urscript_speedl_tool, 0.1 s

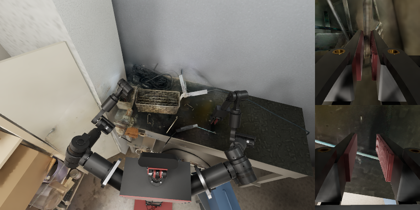R 480 1222 592, -3 100 -2, 100 2 -9, 25. L -242 1249 804, -5 98 21, 89 15 -44, 8. Camera 1314, 2 85 52, 100 -2 0

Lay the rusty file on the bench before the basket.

speedl(in_tool([0.000, 0.000, 0.000, 0.00, 0.00, 0.00]), a=5) # right
rq_move(181) # right
speedl(in_tool([0.003, 0.005, -0.047, 0.00, 0.00, 0.00]), a=5) # left
rq_move(255) # left
